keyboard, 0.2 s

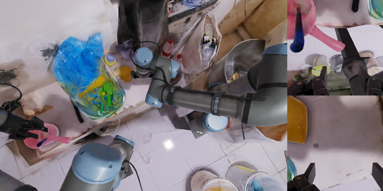R 0 891 281, 0 100 0, 100 0 4, 88. L -483 730 -38, 35 88 -32, 83 -13 54, 51. Camera 1224, 0 98 19, 100 0 0

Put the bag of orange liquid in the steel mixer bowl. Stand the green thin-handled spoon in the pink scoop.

R> a43 f28 w13 q8 L> d46 f21 w22 i11 e7 j4 x1
